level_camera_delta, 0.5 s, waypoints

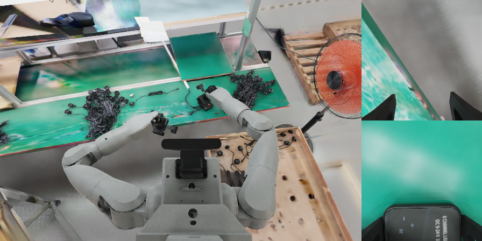R 134 1262 891, -22 92 32, 82 0 57, 75. L -143 1142 590, 5 99 16, -34 17 -93, 55. Camera 1286, -2 87 50, 100 3 0

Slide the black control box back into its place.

R520498488499483502480 L500500500500500500501
